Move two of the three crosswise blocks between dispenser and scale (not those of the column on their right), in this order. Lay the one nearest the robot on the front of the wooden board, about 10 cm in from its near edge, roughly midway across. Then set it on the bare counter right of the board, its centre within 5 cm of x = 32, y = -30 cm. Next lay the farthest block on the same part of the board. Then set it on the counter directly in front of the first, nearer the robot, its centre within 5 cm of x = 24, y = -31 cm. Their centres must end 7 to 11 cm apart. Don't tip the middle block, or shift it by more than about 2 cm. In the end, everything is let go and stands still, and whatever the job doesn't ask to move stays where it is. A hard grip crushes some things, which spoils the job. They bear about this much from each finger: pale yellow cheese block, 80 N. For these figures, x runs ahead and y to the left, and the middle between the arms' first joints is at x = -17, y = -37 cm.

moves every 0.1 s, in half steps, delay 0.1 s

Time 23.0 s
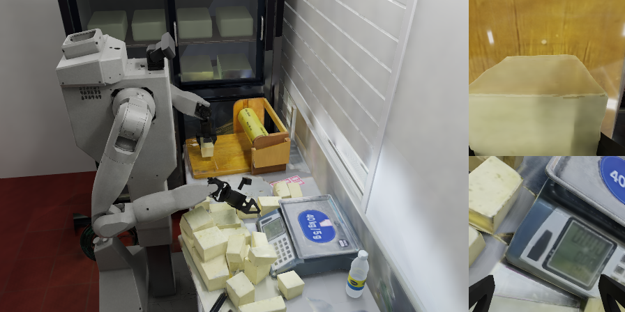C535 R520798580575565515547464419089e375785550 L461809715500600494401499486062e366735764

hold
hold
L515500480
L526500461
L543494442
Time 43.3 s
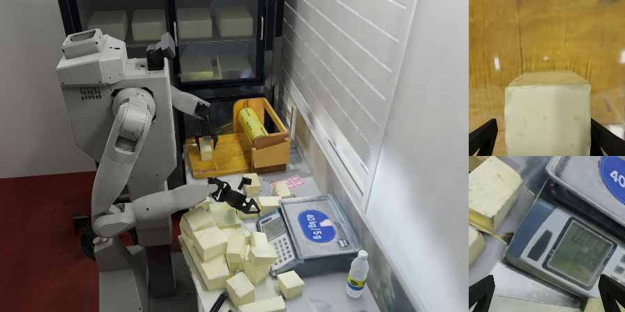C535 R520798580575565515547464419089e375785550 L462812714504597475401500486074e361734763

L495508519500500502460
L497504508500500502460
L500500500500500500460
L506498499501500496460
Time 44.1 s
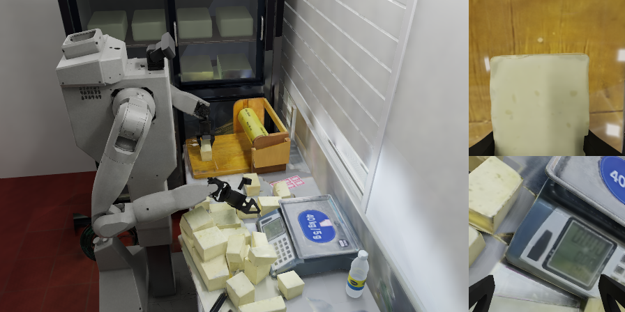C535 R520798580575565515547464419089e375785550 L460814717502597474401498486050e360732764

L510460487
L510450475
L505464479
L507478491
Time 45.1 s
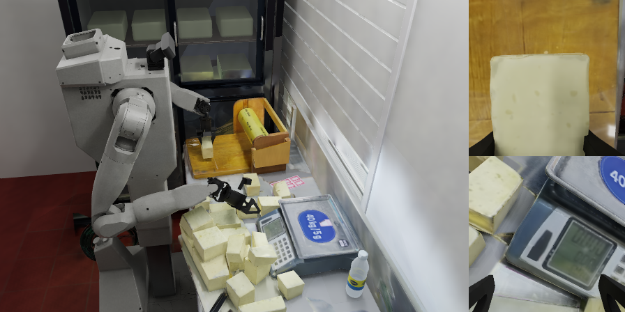C535 R520798580575565515547464419089e375785550 L462807715503597474401500486050e360731765

L498498498
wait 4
L511500481
L511500477
L523496467
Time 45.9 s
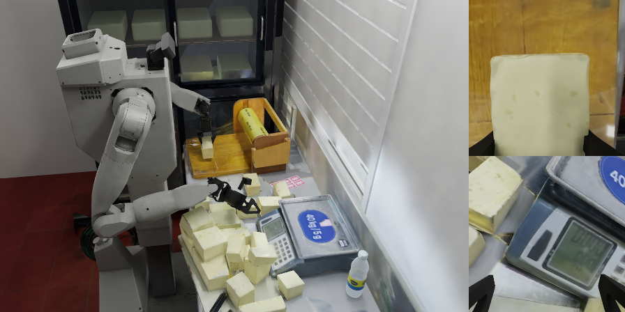C535 R520798580575565515547464419089e375785550 L462807713502597474401498485050e362732765

L525494479
L531494470
L524496473
L530496464
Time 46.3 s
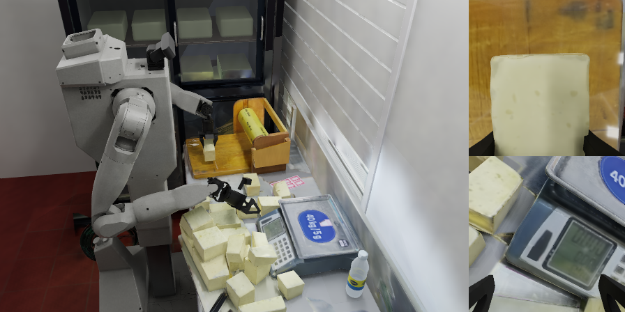C535 R520798580575565515547464419089e375785550 L465807707502597474401499486050e366735764

L525496469
L534496461
L542496448
L548496434
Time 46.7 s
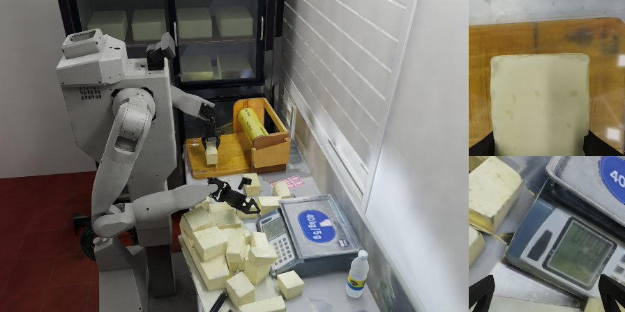C535 R520798580575565515547464419089e375785550 L469808700502597475401498486050e371742762

L553494427
L543494454e543548472
L543494454e543548468
L540498447
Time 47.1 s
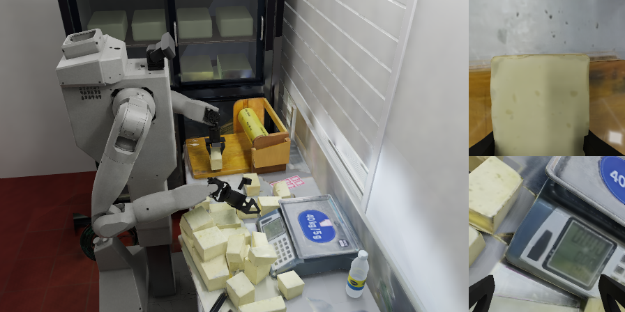C535 R520798580575565515547464419089e375785550 L475807689502597474401499486050e380752756

L545500430
L534494448
L539492457
L539498453
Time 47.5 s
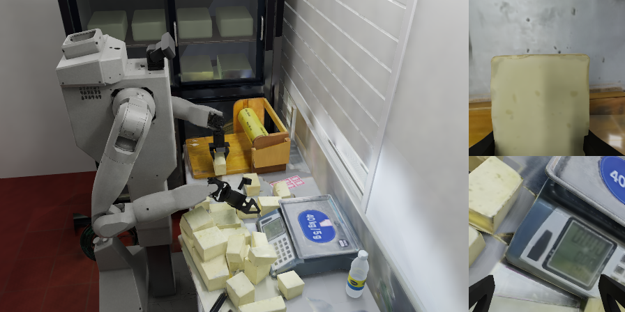C535 R520798580575565515547464419089e375785550 L481808678502596473401498486050e388760750

L546500434
L534494446
L535494453
L538498451
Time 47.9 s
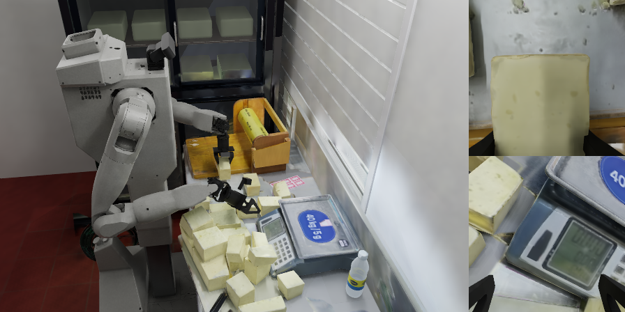C535 R520798580575565515547464419089e375785550 L486808669502596474401498486050e397766744

L546500432e560538446
L532494444e541530455
L532496448
L534504448
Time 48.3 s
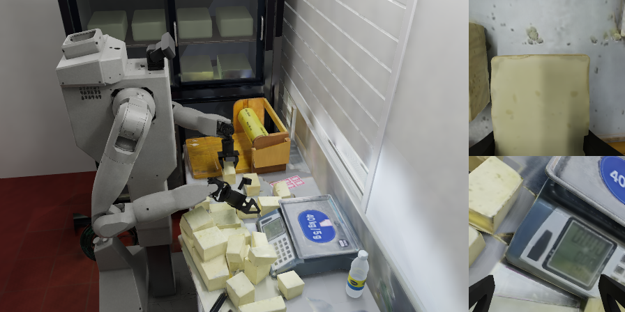C535 R520798580575565515547464419089e375785550 L492808659502596474401499486050e405771737

L542504437
L532496448
L518514472
L509534493
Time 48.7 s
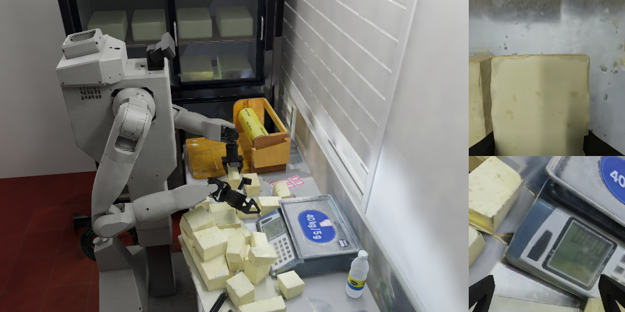C535 R520798580575565515547464419089e375785550 L498809650503596474401499486050e412774730

L503542494
L499536490
L496520485
L499516490e490516474
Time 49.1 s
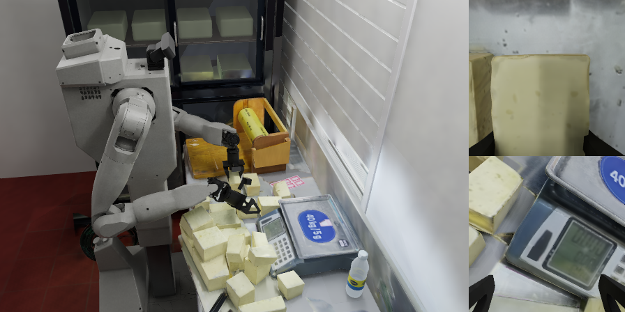C535 R520798580575565515547464419089e375785550 L498816650503597475401499485050e411775728

L501516494e487516476
L499520494
L491522491
L495518491
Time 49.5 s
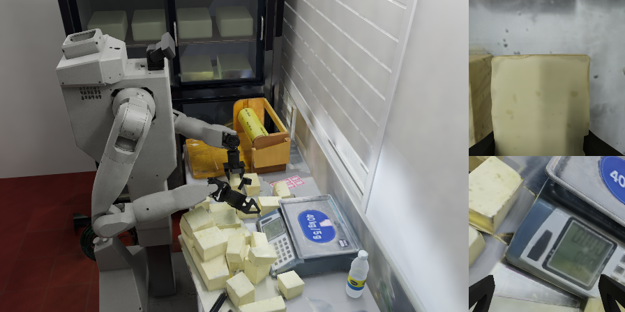C535 R520798580575565515547464419089e375785550 L499819650503597475401500485050e409777725

L501516492
L499512492e491512478
L497508493500502502520e491512480
L497504492500502500520
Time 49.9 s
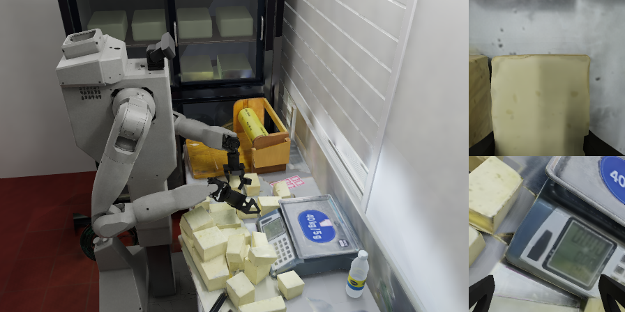C535 R520798580575565515547464419089e375785550 L499821650503597475401499485050e408778724

L497502492500502500518
L499504496
L498506498
L498504498
